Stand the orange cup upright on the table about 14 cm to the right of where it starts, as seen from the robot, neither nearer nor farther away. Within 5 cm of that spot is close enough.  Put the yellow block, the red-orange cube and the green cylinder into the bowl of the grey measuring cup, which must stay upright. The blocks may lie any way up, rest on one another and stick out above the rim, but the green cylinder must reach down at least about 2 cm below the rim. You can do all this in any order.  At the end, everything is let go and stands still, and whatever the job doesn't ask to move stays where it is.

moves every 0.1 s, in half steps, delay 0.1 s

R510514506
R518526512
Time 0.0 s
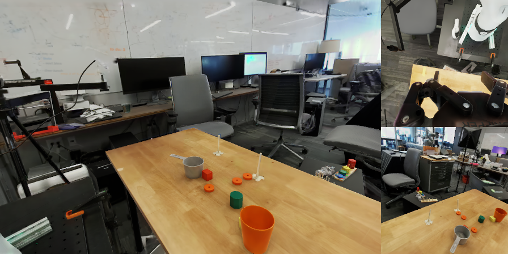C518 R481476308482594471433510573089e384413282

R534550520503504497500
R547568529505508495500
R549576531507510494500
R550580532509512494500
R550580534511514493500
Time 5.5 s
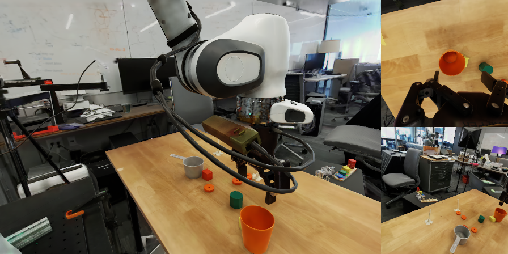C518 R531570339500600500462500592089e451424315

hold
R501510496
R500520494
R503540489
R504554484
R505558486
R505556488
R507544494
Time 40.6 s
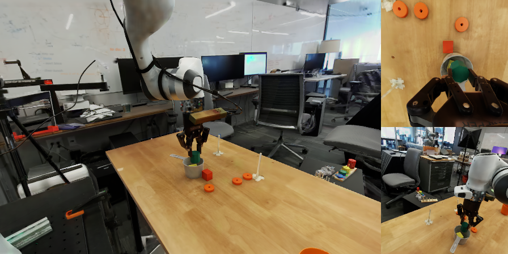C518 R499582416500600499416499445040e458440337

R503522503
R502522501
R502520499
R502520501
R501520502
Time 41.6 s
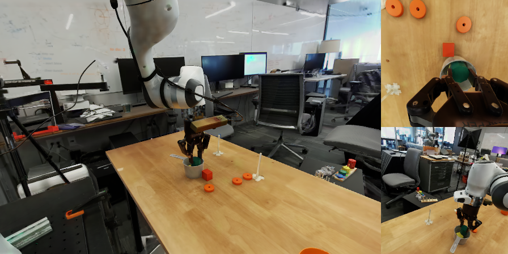C518 R499587415499600499416499445040e459443339

R499500504502500499514
R499500502502500499510
R499500502502500499510
hold
hold
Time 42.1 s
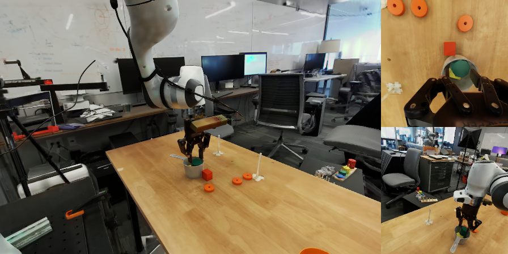C518 R499587416500600500416500445050e459443339

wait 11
R496486493
R492476486
R499444482
R507416480
R533422469
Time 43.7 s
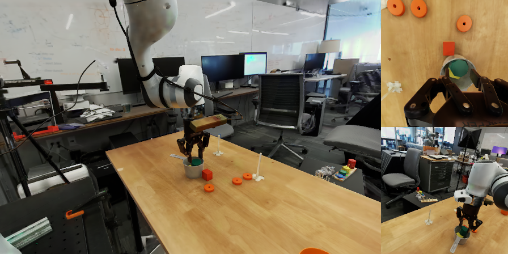C518 R499585416501600500416501445050e459442338

R550442456
R546468455497498505500
R535502462498496507500
R520524474498496509500
R512534484498496509500
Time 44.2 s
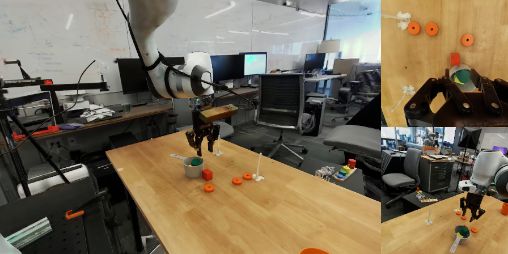C518 R509578409503600500416503446050e459438333

R508530492500496508500
R508530500500496506511
R510528506501496504511
R513526509503496503508
R513526509503494503500
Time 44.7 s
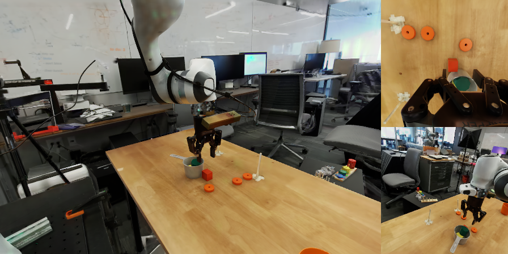C518 R509583407501600499416500446061e461440333

R513524509503494503500
R513524511
R513524511
R513520511
R511516510
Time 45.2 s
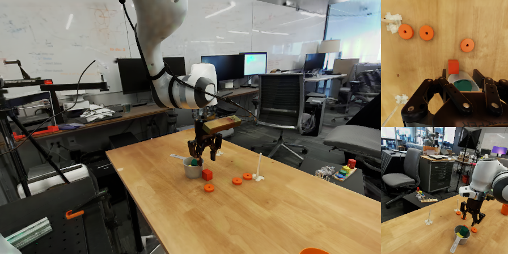C518 R509587407500600499416500446061e462442334

R511510510
R511506510
R511504510
R511504510
R510506508
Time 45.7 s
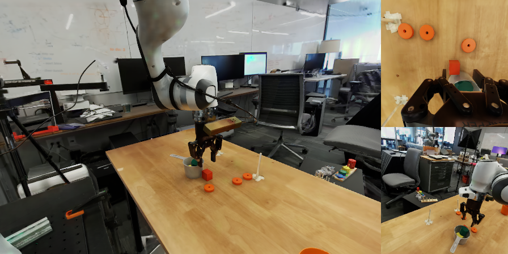C518 R510587407501600500416500445061e463443335

R505506505
R502504501
hold
hold
R497496497
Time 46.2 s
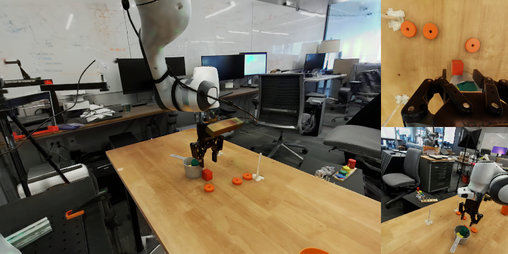C518 R511588408500600500417501444061e464445335

R497496497
R496496499
R496496499
R494496500
R496496499
R498496499
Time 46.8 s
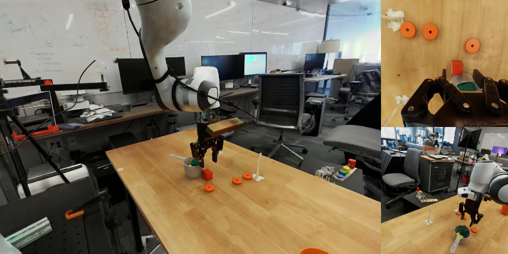C518 R511588408500600500417500444061e464445335

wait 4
R501512502
R505526505
R505526505
R505538505
R505542505
R507544504
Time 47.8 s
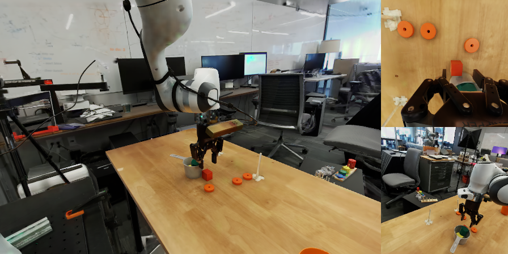C518 R510591408498600500417499444061e465446335

R510544506
R510540508
R510538508
R510536508500500494500
R510534508500500494500
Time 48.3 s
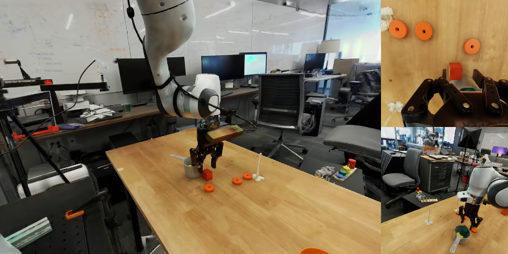C518 R509595407497600499416497445061e466449336

R510530508502498493500
R511524510502498493500
R511520510502498491500
R513518509500498492500
R513518509500498492500
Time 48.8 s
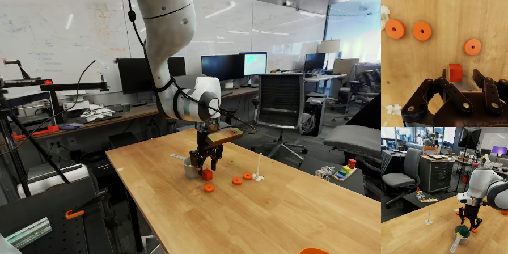C518 R509596407497600499416497445061e466450337

R511518510500498494500
R508516508500500494460
R505514505501502496460
R505508503501502498460
R502502501500502500460
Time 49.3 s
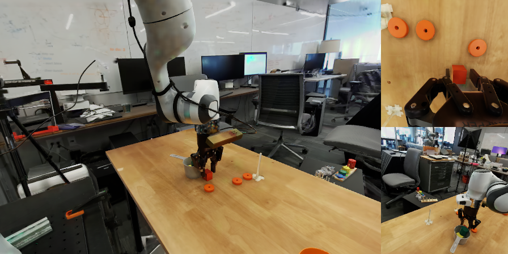C518 R510599408500600500417500444039e466451338

R502498499500502500461
R500498500500502500471
R499498498500500500473
R497498497500500500473
R497498497500500500473
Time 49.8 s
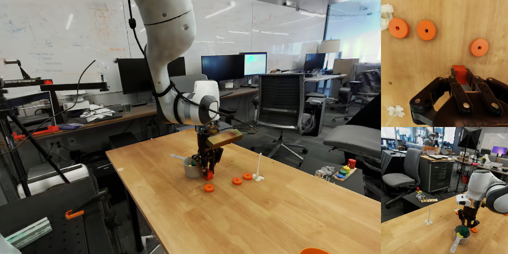C518 R511599408500600500417500445028e466451338

R497498497
R497498497
R497498497
R497498497
R497498497
R497498497
R500490485
R502482475
R506444476
R509410479
R511374487
R506352490
R477356508
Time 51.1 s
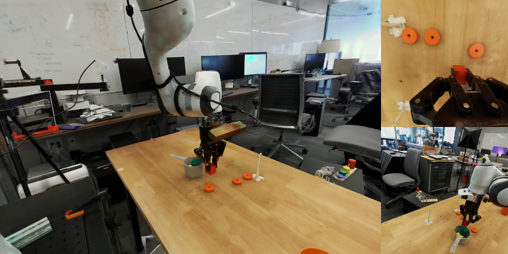C518 R515587407503600501416503446028e464445335

R450370523498498507490
R423414537498498507490
R410454544498498507490
R419482538498500507490
R427500536498500507490
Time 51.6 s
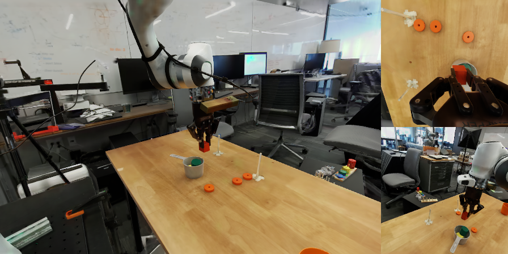C518 R506571415503600501417503445028e457435332

R440504530497502505490
R451504527
R464502522
R477510514
R486518510
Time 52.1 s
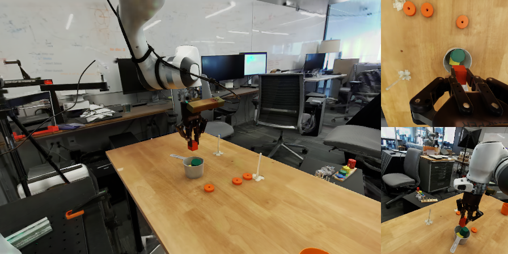C518 R498572420502600500416502445028e454435335

R489522507
R492524508
R495522512
R497522513
R502522514
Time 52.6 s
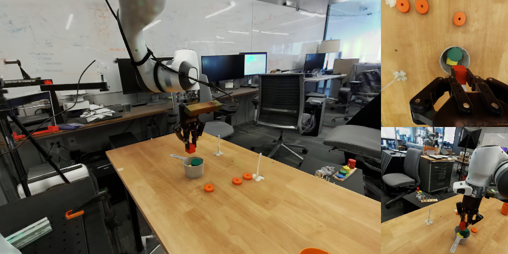C518 R495575419500600499416500446028e455437337

R504520514
R505514513
R505510513
R506506515
R506504515
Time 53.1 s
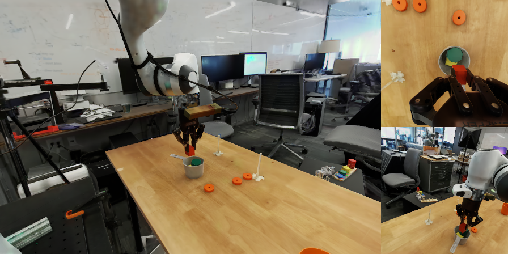C518 R495577419500600499416500446028e455438337

R506504515
R506504515
R505504513
R504504509
R503502505
hold
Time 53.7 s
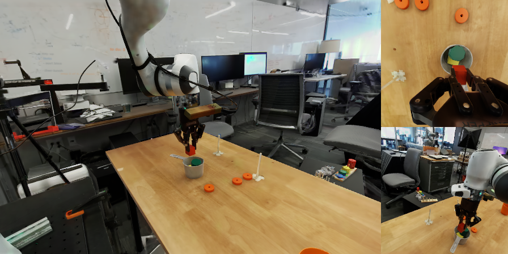C518 R495578421501600500416500446028e455439338

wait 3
R497498497
R497498497
R497498497
R497498497
R497498497
R497498497
R499510496
R498520494
R498520494
R499518496
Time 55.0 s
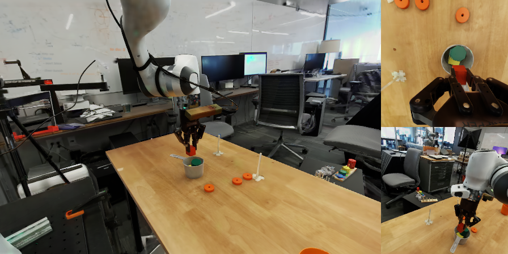C518 R495579421500600499416500446028e456439339

R502512499
R502506501
R503504503
R503502503
R503512505
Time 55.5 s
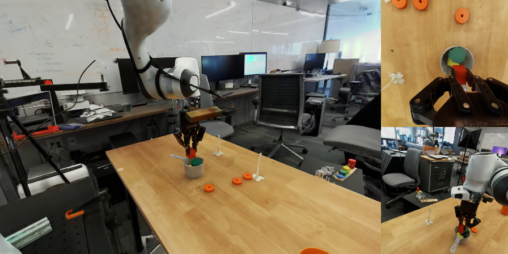C518 R495580421500600499416500445028e456440339

R504520507
R503518505
R503522505
R503522505
R503522505
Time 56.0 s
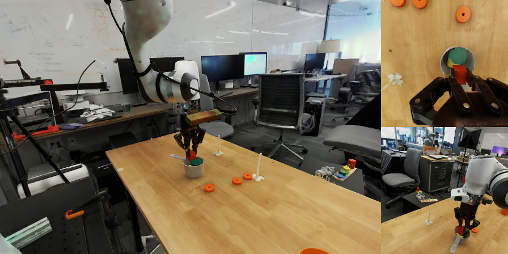C518 R495583421500600499416500445028e457442340

R503520505
R503520505
R503520505
R505514505
R505510505
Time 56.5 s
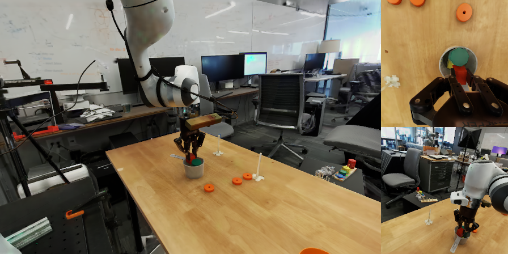C518 R495587420500600500416500445028e458444341

R505504505
R505500505
R505500505
R505498505500500500514
R503498503500500500509
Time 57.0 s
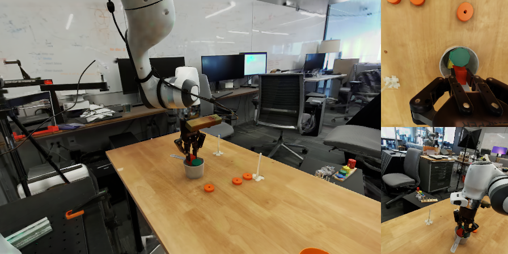C518 R495588421500600500416500445028e458444342

R502500501500500500509
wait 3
R494486493
R490474486
R490442486
R490412486
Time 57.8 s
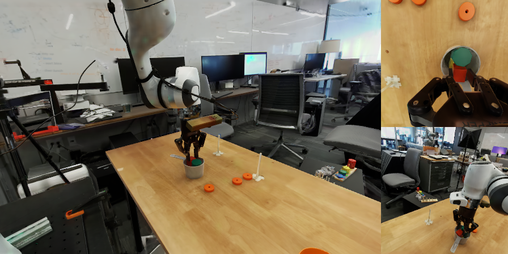C518 R496587422501600500416501445037e458443341

R487390483
R484380477
R480390472
R478404471498500507500
R477428469498498507540
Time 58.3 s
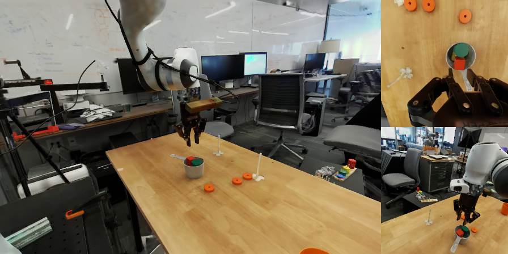C518 R497570423503600500415503447037e454436337

R478446471498496507540
R478466473500496506540
R479478475500496506540
R481486476500496506532
R482486478500498506523
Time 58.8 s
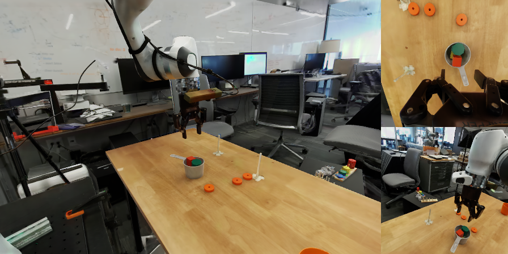C518 R497565422503600500416502447075e451432334

R482486478500498506514
R482486480500498506506
R485486481
R490488486
R494492491
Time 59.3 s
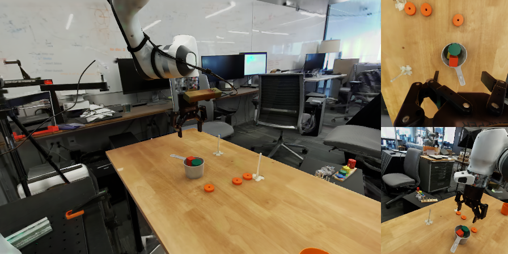C518 R495563420500600500416500446089e451431333

R497498497
hold
R501504504
R503502503
R503502503
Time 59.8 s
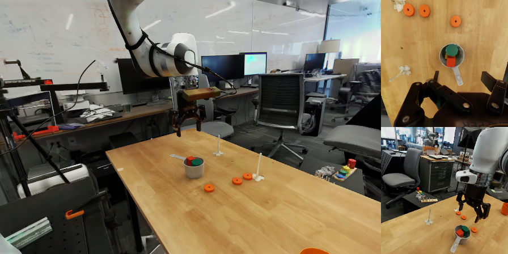C518 R495563419500600500416500446089e450430332

R503502503
R503502503
R503502503
R503502503
R503502503
R503502503
R503502503
R503502505
R503502505
R501502504
R501504504
R501504504
R501504504
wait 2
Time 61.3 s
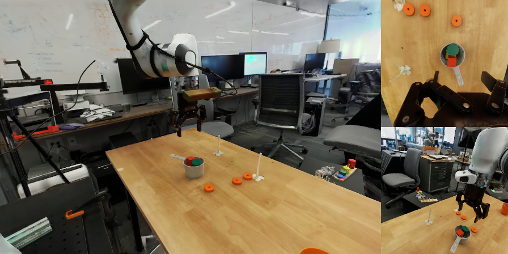C518 R495563419500600500416500446089e450430332

done
